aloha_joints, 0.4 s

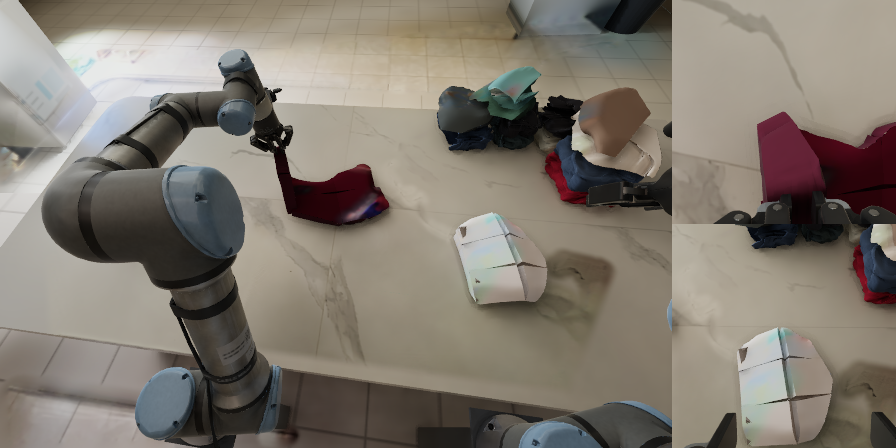R joints -71 -53 -111 -76 81 16, 380 -406 435, 50 0 -87, 1 -100 1, 87. L joints -80 -115 -83 -68 82 -7, 695 300 185, 10 -13 -99, 28 -95 15, 15. Camera 7 4 875, 54 11 -84, 13 -99 -4
[-1.391, -2.013, -1.440, -1.184, 1.424, -0.129, 0.18, -1.236, -0.930, -1.946, -1.335, 1.406, 0.272, 1.00]

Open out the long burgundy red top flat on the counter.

[-1.263, -1.963, -1.549, -1.129, 1.217, -0.013, 0.00, -1.236, -0.930, -1.946, -1.335, 1.406, 0.272, 1.00]
